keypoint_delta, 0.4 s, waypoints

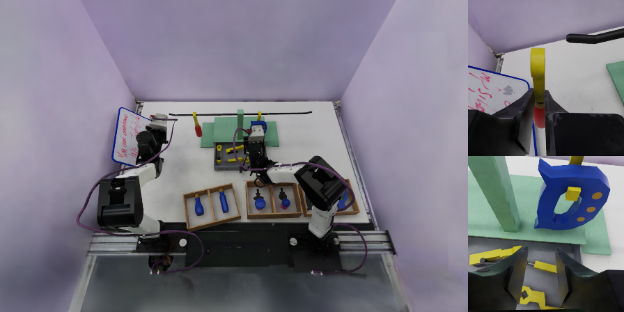R 77 844 586, -5 24 97, 100 -4 6, 34. L -327 766 619, 2 8 100, 97 26 -4, 12. Camera 950, -1 86 52, 100 1 0

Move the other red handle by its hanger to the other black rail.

R499496508505488504514492499 L507494520482478502504483499
